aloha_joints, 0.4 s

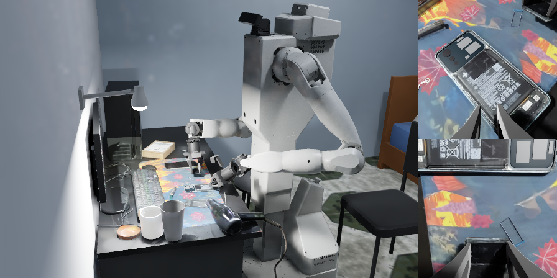R joints 2 -14 24 111 71 -41 98, 398 -44 44, 0 25 -97, 98 -17 -4, 35. L joints -25 33 -17 -120 -3 30 27, 368 110 37, 51 -56 -66, -79 -60 -10, 16. Camera 950 1706 879, -31 -89 -34, -94 33 0
[-0.429, 0.570, -0.298, -2.089, -0.061, 0.524, 0.479, 0.18, 0.030, -0.237, 0.426, 1.938, 1.245, -0.711, 1.711, 0.39]

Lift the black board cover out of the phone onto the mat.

[-0.351, 0.764, -0.318, -2.087, -0.080, 0.400, 0.675, 0.18, 0.085, -0.248, 0.401, 1.931, 1.204, -0.671, 1.643, 0.33]
